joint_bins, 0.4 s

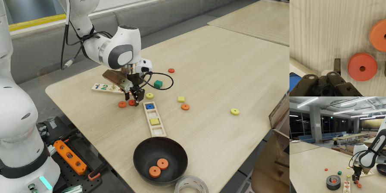R joints 6 9 1 -146 -1 156 3, 455 60 16, 0 0 -100, -7 100 0, 55. Camera 3 -516 602, 54 58 -61, 74 -68 0

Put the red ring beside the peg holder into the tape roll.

129 129 128 130 127 126 129 33
